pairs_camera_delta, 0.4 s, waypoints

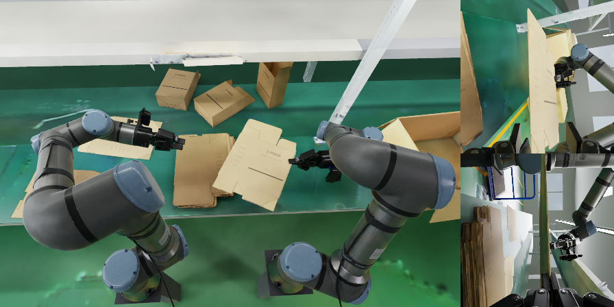R 246 33 1021, -100 7 -6, 1 -56 -83, 5. L -186 -35 967, 94 19 27, 32 -37 -87, 49. Camera 1076, 1 -55 -84

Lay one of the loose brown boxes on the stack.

R: position x=-71 y=-56 z=-10 rotation rx=+0.7 ry=-8.4 rz=-12.8 grip=-5 | L: position x=+74 y=+16 z=+34 rotation rx=-10.8 ry=+18.7 rz=-3.6
